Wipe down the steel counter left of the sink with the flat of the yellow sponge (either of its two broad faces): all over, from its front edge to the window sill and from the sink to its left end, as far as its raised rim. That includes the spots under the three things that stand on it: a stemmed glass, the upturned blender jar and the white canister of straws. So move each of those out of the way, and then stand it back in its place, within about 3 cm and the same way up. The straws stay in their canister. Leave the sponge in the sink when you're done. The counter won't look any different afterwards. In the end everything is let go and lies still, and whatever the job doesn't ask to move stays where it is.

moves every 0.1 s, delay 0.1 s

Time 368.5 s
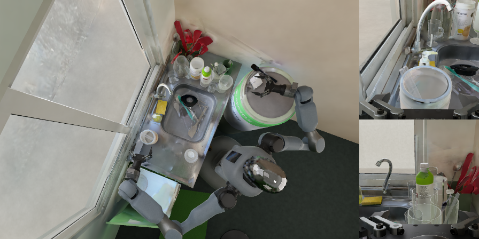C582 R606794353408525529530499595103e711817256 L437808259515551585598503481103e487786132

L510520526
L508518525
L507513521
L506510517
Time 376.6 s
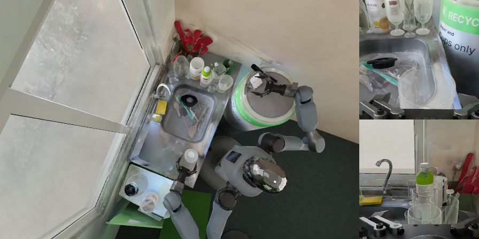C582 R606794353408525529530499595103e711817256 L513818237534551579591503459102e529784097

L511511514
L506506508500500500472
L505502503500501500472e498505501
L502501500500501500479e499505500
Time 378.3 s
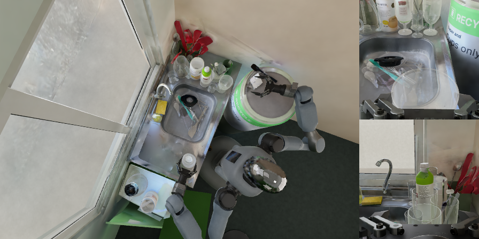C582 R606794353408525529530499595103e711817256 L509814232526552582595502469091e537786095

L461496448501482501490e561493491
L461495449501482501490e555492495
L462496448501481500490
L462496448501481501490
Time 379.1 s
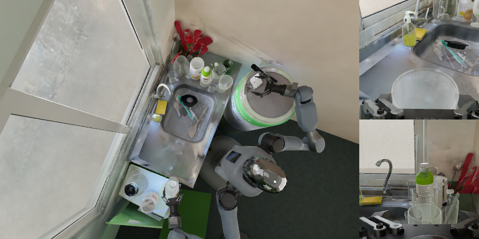C582 R606794353408525529530499595103e711817256 L478814190482552584598503520091e574785092

L479519470501489501490
L489530484501497501490
L497534496
L497533499
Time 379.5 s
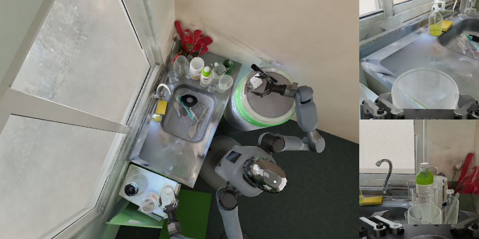C582 R606794353408525529530499595103e711817256 L471824179472552581595503532091e579786093

L498523502
L498514502
L498504501501500501514
L499501500500499500512
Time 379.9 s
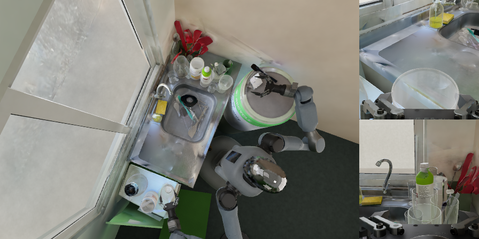C582 R606794353408525529530499595103e711817256 L471833179472551581595503532092e578788092

L499500500500499500510
hold
L499498500
hold
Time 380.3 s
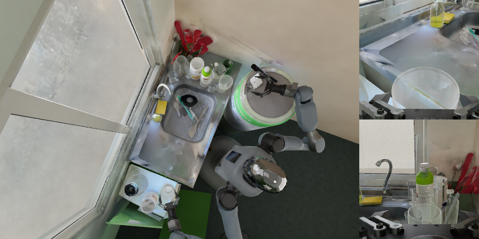C582 R606794353408525529530499595103e711817256 L470834179471551581595502532102e579788093

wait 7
L501488496
L503476491
L503464490
L503457492499500500500
L499468520497507500500
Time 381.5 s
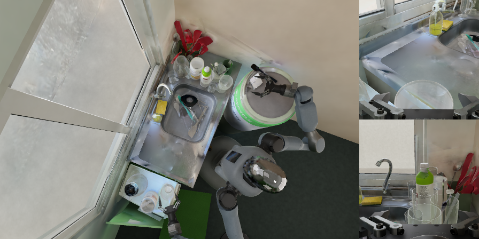C582 R606794353408525529530499595103e711817256 L472822177471551581595502532102e579786093

L496483547496512500500
L496492566496516500500
L496494566496515500500
L495495567496514499500
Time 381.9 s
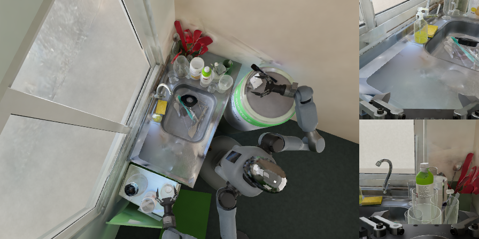C582 R606794353408525529530499595103e711817256 L470814196484555582599504516102e561783091

L495495566496514500500
L494495566496514500500
L492495565496514500500
L492495565497514500500
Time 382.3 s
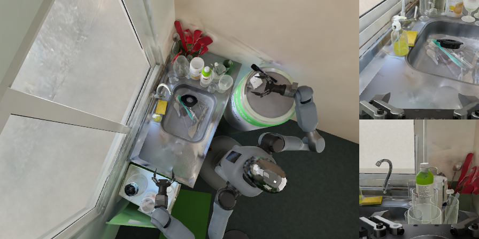C582 R606794353408525529530499595103e711817256 L469812223501559581600504496102e530783098

L492496565497513499500
L491497565496513499500
L491497565496513500500
L490496565494509502500
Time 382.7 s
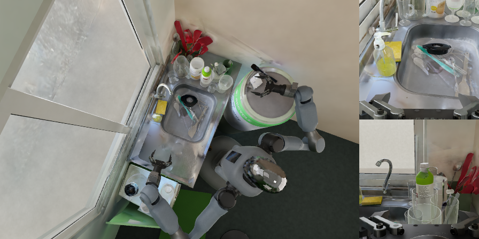C582 R606794353408525529530499595103e711817256 L467812250517564575597504475102e499785118

L489497566491505503500
L491498566490504504500
L487499563489504505500
L487501563490504504500
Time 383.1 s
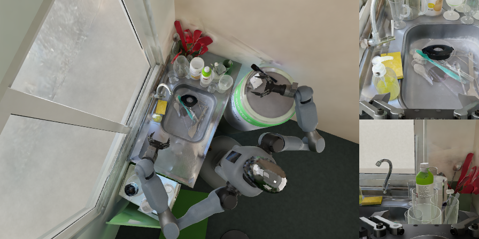C582 R606794353408525529530499595103e711817256 L466811278521573565594504465102e482774146

L487502564490503504500
L487505564489503504500e499463589
L487507565489504504500e510464595
L483516553489502506500
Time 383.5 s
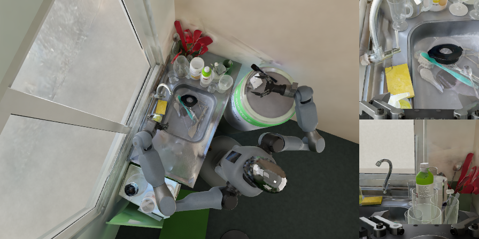C582 R606794353408525529530499595103e711817256 L464813305522583552590503457102e478761179

L481525542489499506500
L484536529488497505500
L487542522487497506500e523504560
L488539512489497505500e520504547
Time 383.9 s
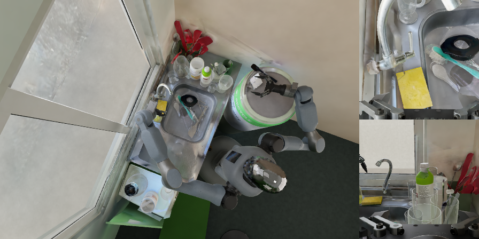C582 R606794353408525529530499595103e711817256 L460825321516591537589503455102e485758209

L489533507491497505500
L491518502495498503500
L497507501
L497500499
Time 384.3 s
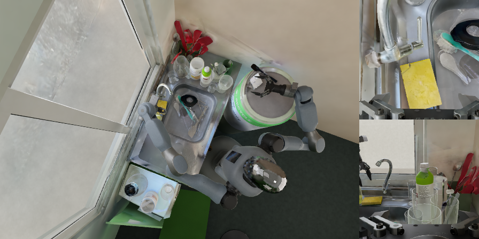C582 R606794353408525529530499595103e711817256 L458835325510595528590503457102e490760222

L498501499
L499502499
L499502499
hold
hold
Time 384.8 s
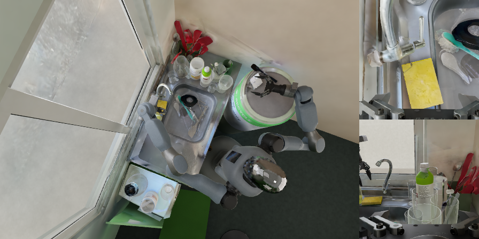C582 R606794353408525529530499595103e711817256 L457836324510595528590503457102e490760222

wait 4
L500510502499498500493
L501520504499496500493
L503531505498495500495
L505535506498495500500
L506534507498496500500
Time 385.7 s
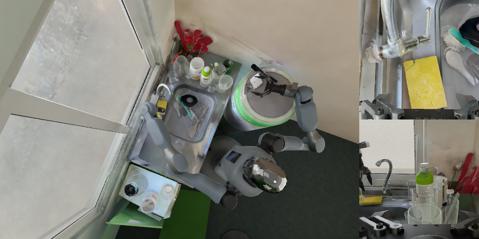C582 R606794353408525529530499595103e711817256 L456845326507596527593504463096e490764224

L506532507498497500500e505512512
L504526507e505509511
L500523504
L499518503
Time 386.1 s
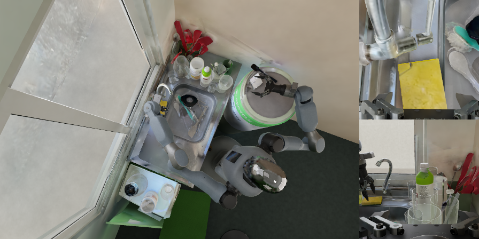C582 R606794353408525529530499595103e711817256 L458857329506597525594503466096e492769228

L501515503
L501507503501500500460
L501502502501500500460
L502499501500500499460
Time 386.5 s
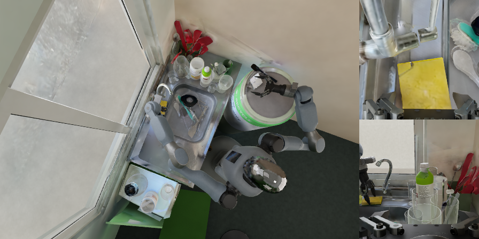C582 R606794353408525529530499595103e711817256 L458862329505597525594503466078e492772230

L501498500500500499475
L500499500500500500480
L499499500500500500480
L500499500500500500480
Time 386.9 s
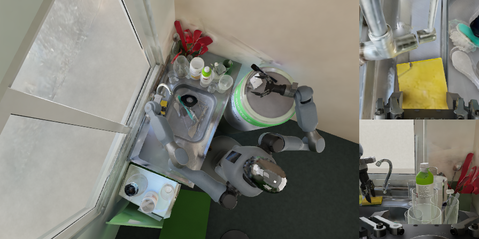C582 R606794353408525529530499595103e711817256 L459862330506597525594503466063e492772230

hold
hold
hold
hold
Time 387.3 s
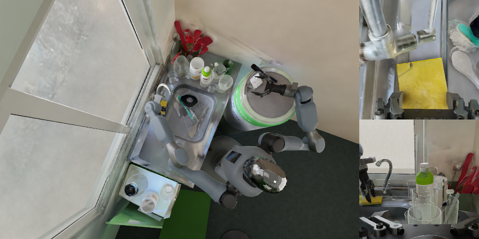C582 R606794353408525529530499595103e711817256 L459862330506597525594503466063e492772229

L504490500
L508481499
L518477496501502500490
L527481492502503499490
L536488484501505499490
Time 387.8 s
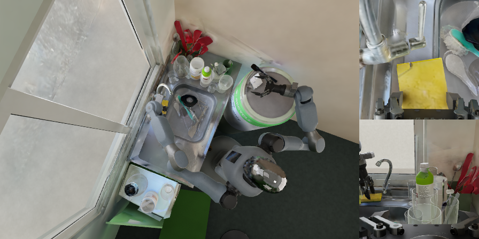C582 R606794353408525529530499595103e711817256 L463855329506596526594503466063e491765225

L538493478500506500490
L542498471500506499490
L544500467500506499490
L533504456499506500490e499471465
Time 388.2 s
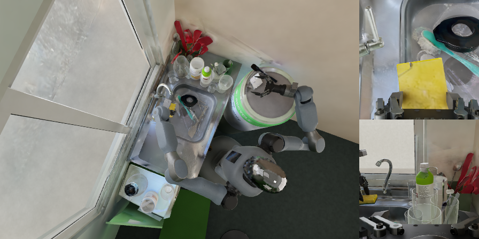C582 R606794353408525529530499595103e711817256 L477851321508596528592504460063e489752214

L523505449498506500490e500472463
L502506442498504500490
L489507442499503500490
L480508442e500484461
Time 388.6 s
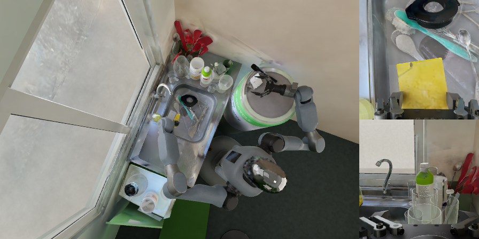C582 R606794353408525529530499595103e711817256 L482852300510596526589504454063e488742198

L481507443499502500490e505483466
L479506445
L480507447498501500490
L488514465
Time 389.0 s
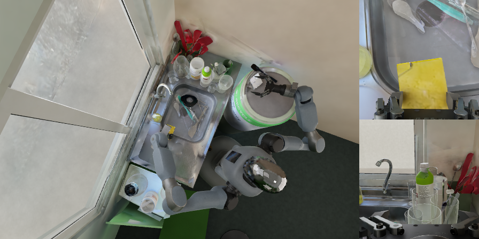C582 R606794353408525529530499595103e711817256 L473855278510596525588504452063e488738184

L493519483
L498519494e500501507
L499516496e501498510
L500508499
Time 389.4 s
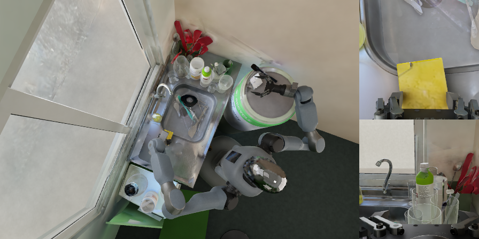C582 R606794353408525529530499595103e711817256 L470861271510597524588503452063e487739180

L500503500
L501502500
L501502500
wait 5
L511502496
L522503493
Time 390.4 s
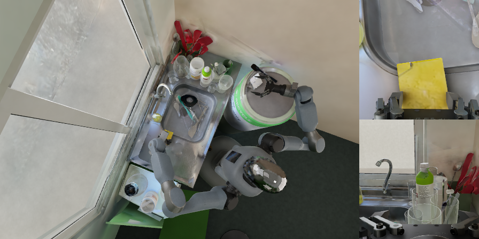C582 R606794353408525529530499595103e711817256 L470862271509597524588504452063e488738181

L538502486
L548503482
L555503479499502498490e511484489
L556503479499503498490e513482493
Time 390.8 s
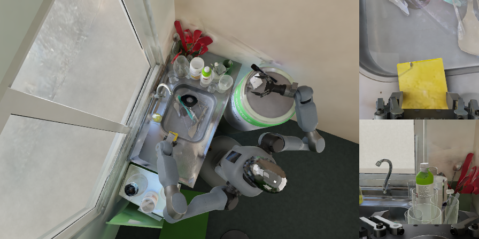C582 R606794353408525529530499595103e711817256 L482862267508596526588505453063e490735175

L554504477498503498490
L553504476498502498490
L552504478e513485497
L551503480e516481504
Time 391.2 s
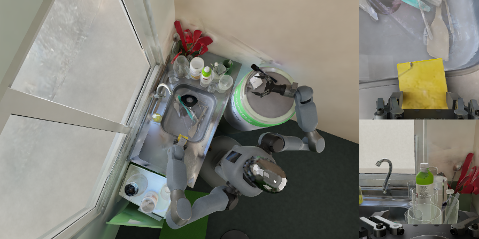C582 R606794353408525529530499595103e711817256 L500862261509596526587505451063e494730172

L545503480
L542503481
L543502482e514485507
L545502482e518482512
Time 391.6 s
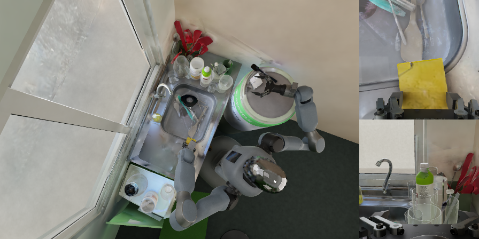C582 R606794353408525529530499595103e711817256 L516862257509596526587505451063e499725172

L539502482
L535502483
L519502477
L504502469e513490485
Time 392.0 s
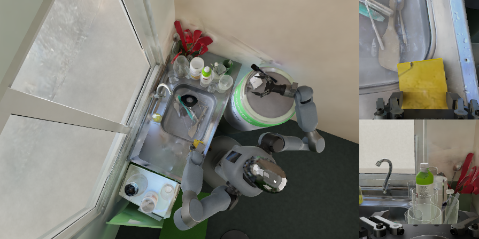C582 R606794353408525529530499595103e711817256 L528862252510596526587505451063e504720174

L493502464e515490477
L488502461
L483502467
L479501473
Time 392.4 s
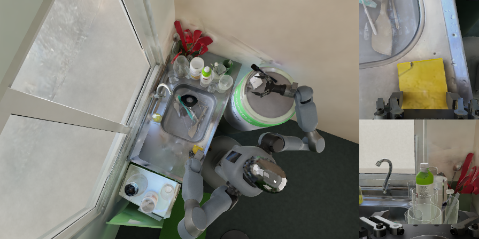C582 R606794353408525529530499595103e711817256 L525862241511596525586504449063e508717165

L470501490
L462501505
L456501514
L454500515
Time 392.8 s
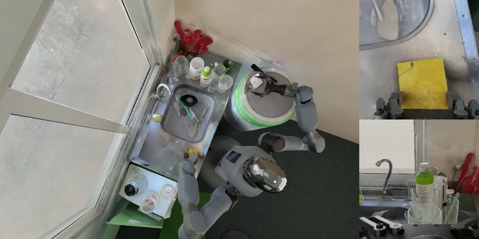C582 R606794353408525529530499595103e711817256 L516862238513596524586501449063e508719161

L452501515
L450501516
L446500519e483514509
L443500520500499503490e481516510
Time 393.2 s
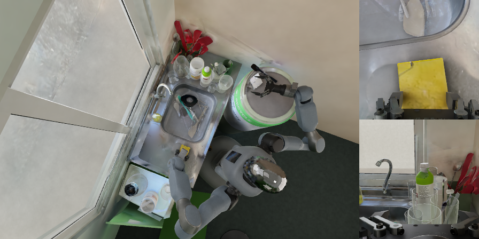C582 R606794353408525529530499595103e711817256 L500862244513596524586501449063e503721166

L441501520500498503490
L443501520
L442501519
L443501519e481520516
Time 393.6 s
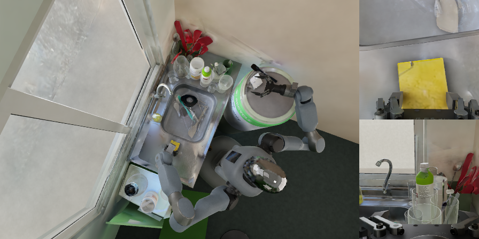C582 R606794353408525529530499595103e711817256 L480862252512596524586502450063e497727173

L443502519e481523516
L444502519
L443502518
L443502518
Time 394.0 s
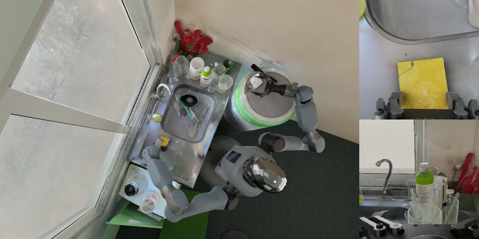C582 R606794353408525529530499595103e711817256 L460862260512596524586502450063e490735180

L443502507
L443503497e485528509
L461504474e489516486
L480504457
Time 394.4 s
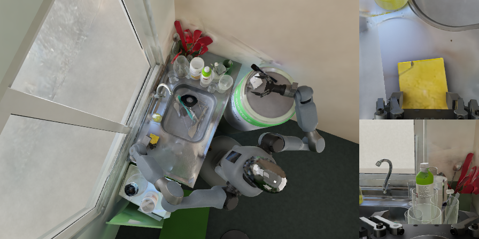C582 R606794353408525529530499595103e711817256 L441862262511596524586503449063e486742186

L513505455
L537505464
L554505472
L558506474499501497490
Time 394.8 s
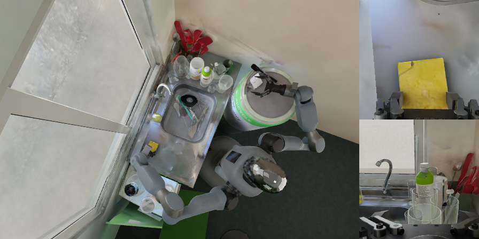C582 R606794353408525529530499595103e711817256 L444862248508596525587506451063e488739172

L559505476499501497490e512493460
L558505476e511497459
L559505477499501498490
L560505477499501498490
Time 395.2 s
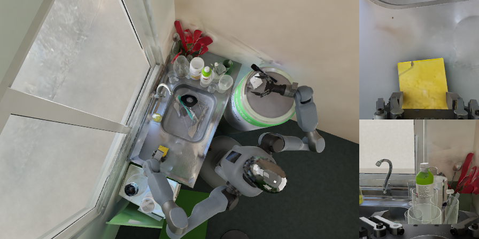C582 R606794353408525529530499595103e711817256 L463862240508596525587506451063e493735157

L560504476498501497490
L560504475498501497490
L558504476e516502467
L558504476e517502469
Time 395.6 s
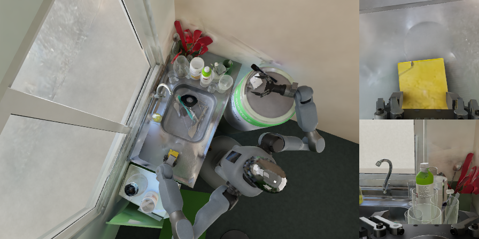C582 R606794353408525529530499595103e711817256 L483862232508597525587505451062e500733146

L555504478
L551503479499501497490
L548503480
L547503480e519486494
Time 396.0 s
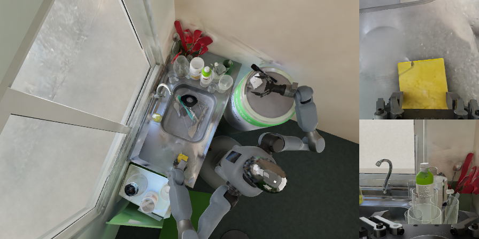C582 R606794353408525529530499595103e711817256 L500862225508597525587505451062e506732136

L545503477e524481497
L541502472
L522502466
L504502461
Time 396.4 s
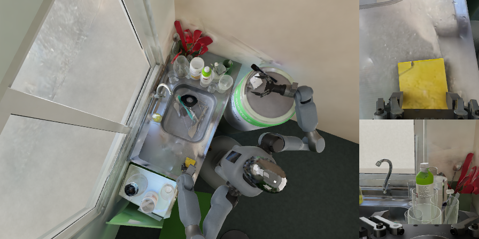C582 R606794353408525529530499595103e711817256 L513862217509596525587505450062e516727132

L491502462
L488502466
L492501479
L497501490
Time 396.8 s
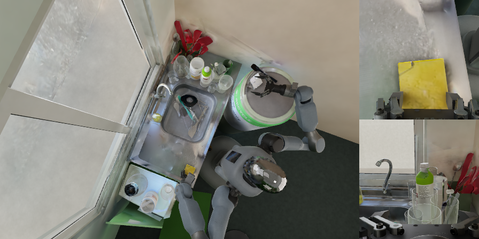C582 R606794353408525529530499595103e711817256 L511862205511596525587503450062e525723128

L499501497
hold
hold
L496501500
L493502502
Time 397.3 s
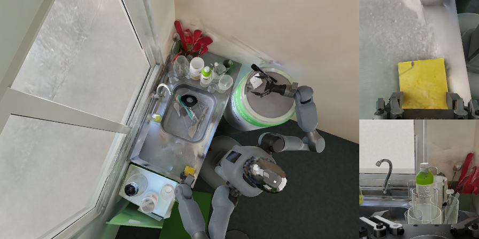C582 R606794353408525529530499595103e711817256 L511863204511596524587502451062e526723128

L483501506
L473500511500498501490
L500500500500500500490
L500500500500500500490
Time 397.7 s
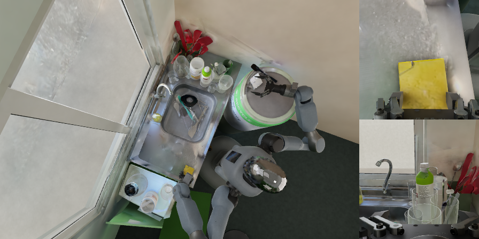C582 R606794353408525529530499595103e711817256 L509862205513596523587500451062e524724129

L509501494
L509501496
L506500499
L503500500
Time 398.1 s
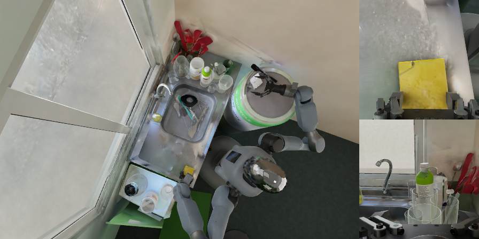C582 R606794353408525529530499595103e711817256 L510863204512597523587501451062e524723129

hold
hold
L498499502501500501490
L495498503501499502490
L495498503501499502520
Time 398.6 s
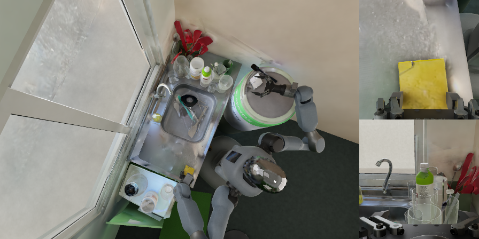C582 R606794353408525529530499595103e711817256 L510862204512597523587501451062e525723129

L496499502501500502520
L498499501500500501517
L499499501500500500506
L499499502
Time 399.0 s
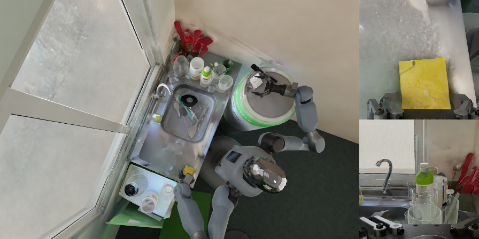C582 R606794353408525529530499595103e711817256 L509862204511597523588502452081e525723128

L498499502
L498499501
L499500501
L499498500501494500500
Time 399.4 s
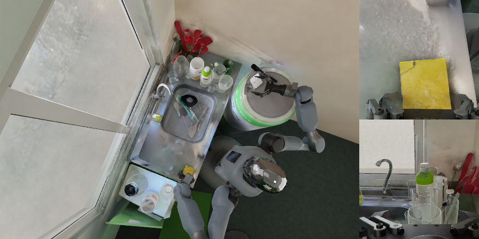C582 R606794353408525529530499595103e711817256 L509862205511597524587502451081e525723128

L499496499501488500500
L500497498500492500461
L501499499500498500461
L501500499500500500470
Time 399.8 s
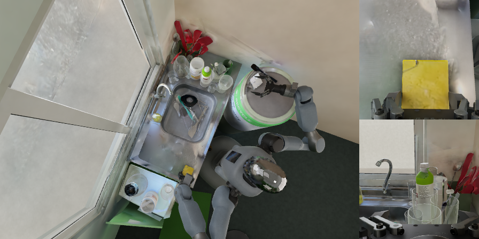C582 R606794353408525529530499595103e711817256 L508861205508596526592503461067e528723127

L501500499500500500483
L501500499500500500483
L501500499500500500483
hold
hold
